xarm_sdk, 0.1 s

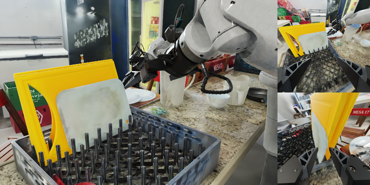R 574 223 185, 16 81 -56, 93 -31 -19, 36. L 254 411 316, 75 -31 -58, -38 -93 0, 90. Camera -83 866 460, 64 -71 -31, -74 -67 1
right.set_servo_cartesian([573.7, 223.0, 185.5, -161.3, -53.8, 56.1])
right.set_gripper_position(338)
left.set_servo_cartesian([253.9, 410.7, 316.3, 179.6, -54.4, -21.7])
left.set_gripper_position(850)

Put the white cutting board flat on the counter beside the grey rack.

right.set_servo_cartesian([563.4, 230.7, 184.4, -163.8, -54.9, 59.1])
right.set_gripper_position(294)
